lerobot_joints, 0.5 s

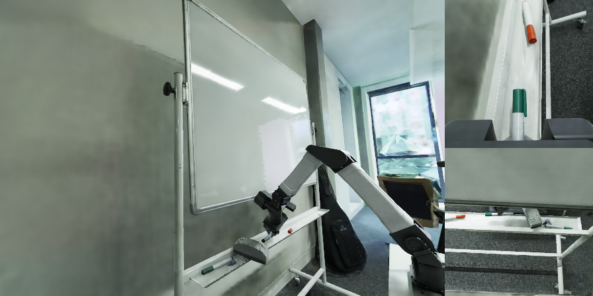R joints -2 125 77 -12 42 84, 491 -94 59, 36 -67 -65, -89 -5 -45, 14. Camera 39 686 392, 69 -72 10, -72 -70 -3
{"j1.pos": -1.6, "j2.pos": 125.2, "j3.pos": 77.1, "j4.pos": -11.5, "j5.pos": 41.6, "j6.pos": 84.0, "grip.pos": 18}

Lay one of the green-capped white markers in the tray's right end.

{"j1.pos": -2.6, "j2.pos": 124.2, "j3.pos": 76.7, "j4.pos": -11.1, "j5.pos": 41.7, "j6.pos": 83.2, "grip.pos": 0}
